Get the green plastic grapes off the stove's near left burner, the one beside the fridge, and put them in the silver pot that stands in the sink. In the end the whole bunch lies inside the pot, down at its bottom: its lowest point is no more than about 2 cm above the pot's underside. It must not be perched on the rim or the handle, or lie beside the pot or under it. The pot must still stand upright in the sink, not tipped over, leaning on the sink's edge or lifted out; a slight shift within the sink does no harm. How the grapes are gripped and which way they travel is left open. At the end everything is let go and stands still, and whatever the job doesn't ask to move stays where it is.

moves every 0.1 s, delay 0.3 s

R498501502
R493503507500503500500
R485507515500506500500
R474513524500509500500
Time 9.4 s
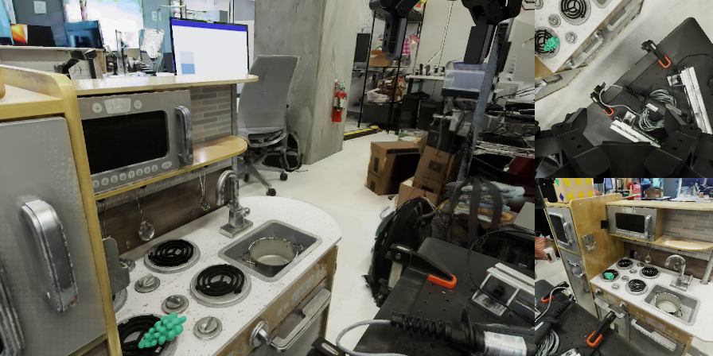C523 R544506339499600499599502516085

R462521533500513499500
R450530540500517499500
R439540545500520499500
R428551547500523499500
R418563547500526499500
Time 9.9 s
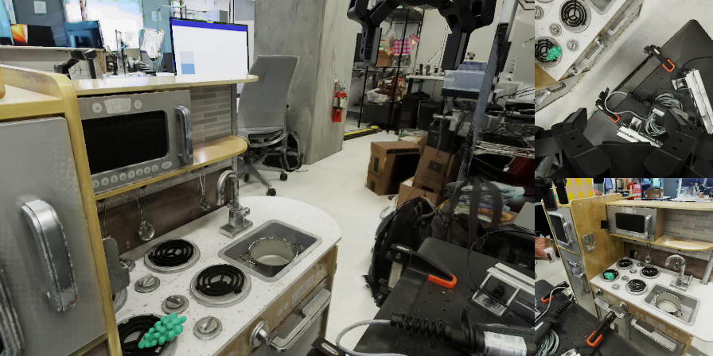C523 R535511347499600499600501505085

R410575544500528499500
R404588538500529499500
R426571526500522499500
R424580520500523499500
R423589512500523499500
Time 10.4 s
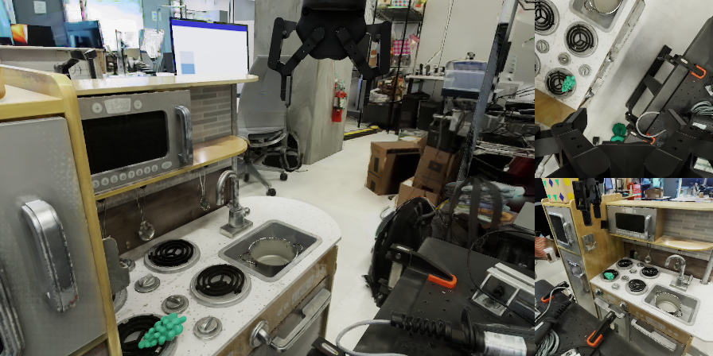C523 R513527360499600499598501481085

R418603506500526499500
R435584502500521499500
R435591495500521500500
R438596489500521500500
R438604483500522500500
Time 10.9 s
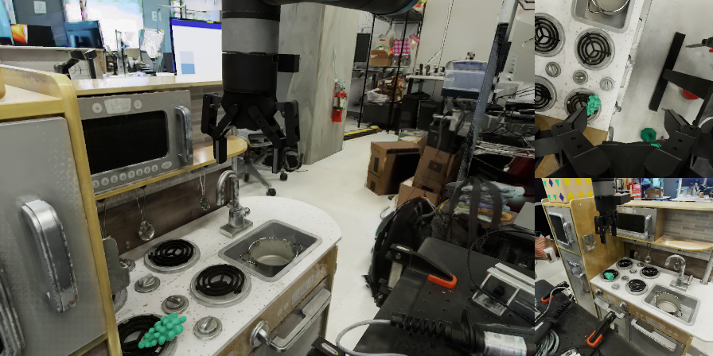C523 R490552365500600500590500457085

R441607477500522499500
R448603474500521499500
R457593473500518499500
R468578475500515499500
R478558480500511500500
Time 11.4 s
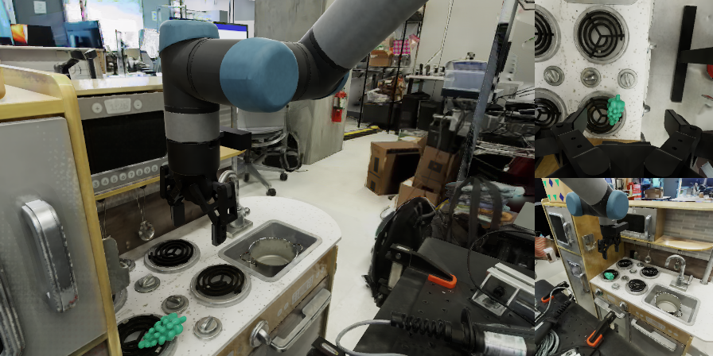C523 R471581361500600500578500438085

R487538486500507500500
R493523491500504500500
R497513495
R499508496
R500504498
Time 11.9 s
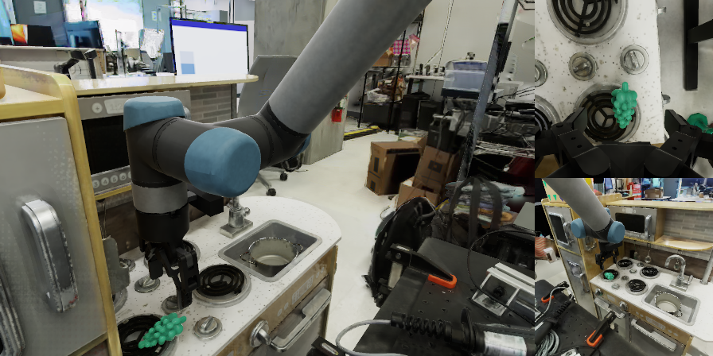C523 R463599356500600500570501428085

R501502499
hold
hold
R501498500
hold
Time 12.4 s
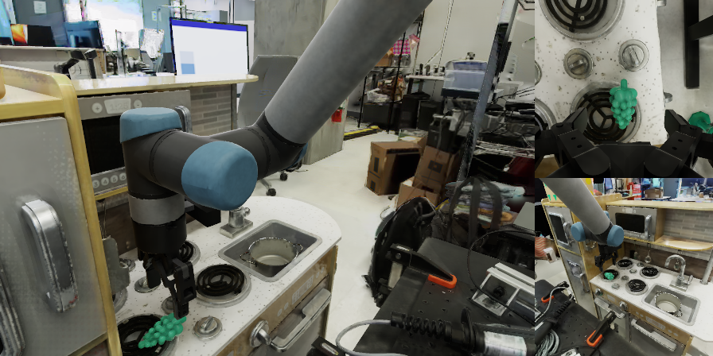C523 R463602355500600500569500428085

hold
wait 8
R499506502500501500494
R499511502500501500494
R498516503500501500488
R497520504500501500488
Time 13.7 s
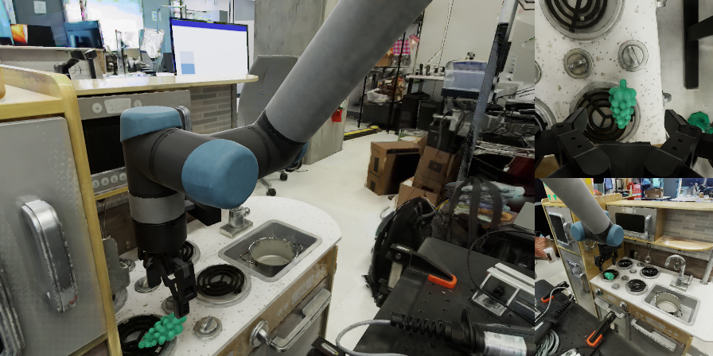C523 R463601355500600500569500428085

R497523503500502500486
R497524503500502500488
R498525502500501500492
R498525502500501500494
R499525502
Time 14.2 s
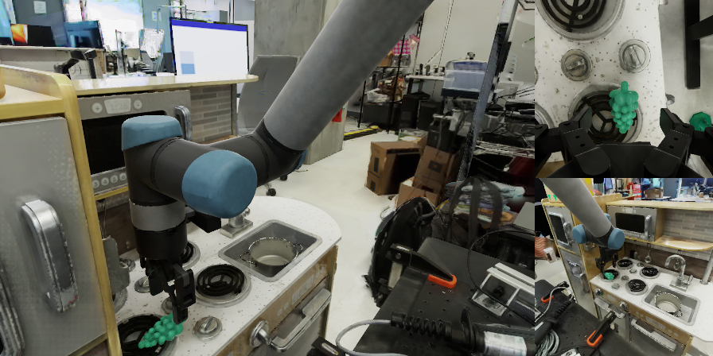C523 R462606355500600500568500427072

R499525501
R499524501
R499522501
R499519501
R499516501
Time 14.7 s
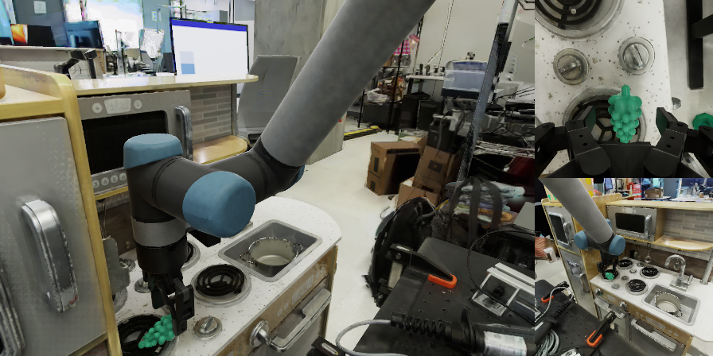C523 R462613355500600500568500427068

R499513501
R499510501
R499508500500500500460
R499506500500500500460
R499504500500500500460
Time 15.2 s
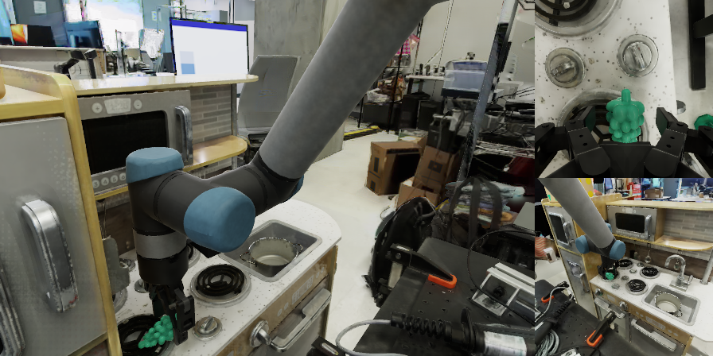C523 R462616356500600500568500427068

R499504500
R499503501500500500460
R499503500500500500460
R500501500500500500462
R500502499500500500463
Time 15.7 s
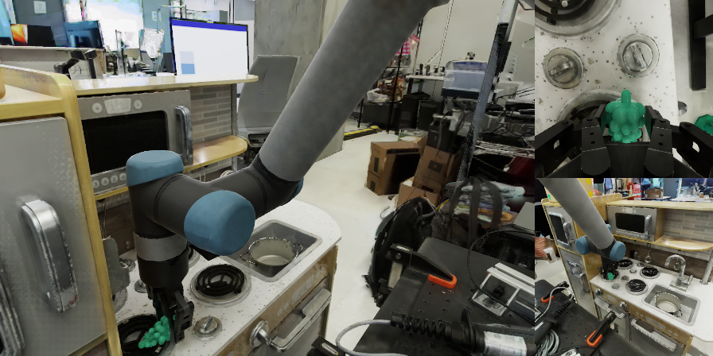C523 R462617356500600500568500427038

R501502499500500499463
R501502499
R501502499
R501502499
R501502499
R501497498
R501492498
R502481500
R502469502
R505460507
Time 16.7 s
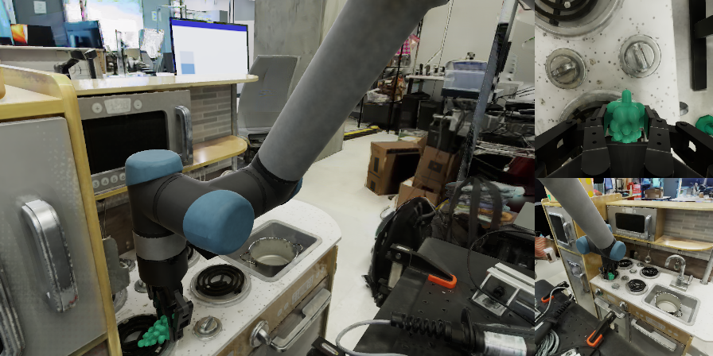C523 R462617356500600500568500426037

R509453513
R510455515
R511459516
R509470512
R506480508
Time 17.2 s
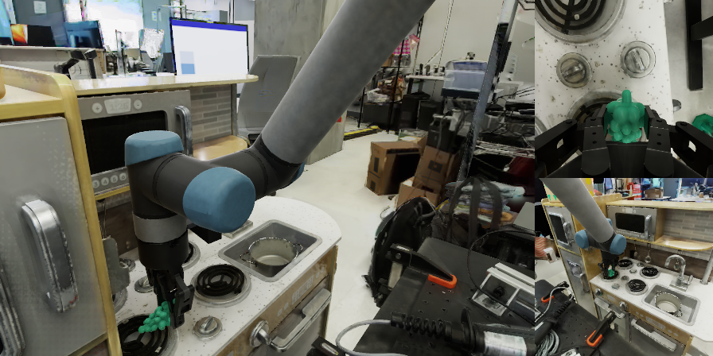C523 R463607358501600500568500426037

R504488505
R503492503
R502495502
R501496501
R501497500
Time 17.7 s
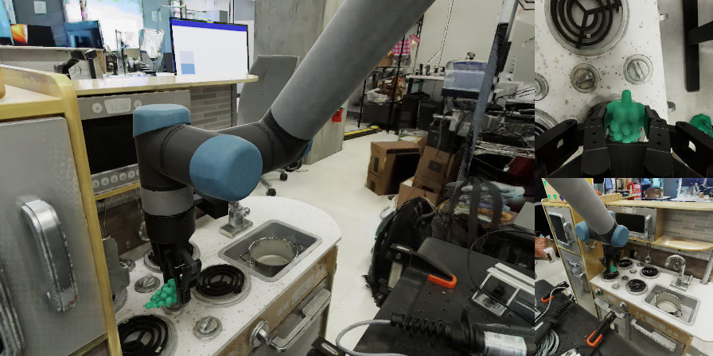C523 R465601361501600500568500426037

R501498500
hold
hold
hold
hold
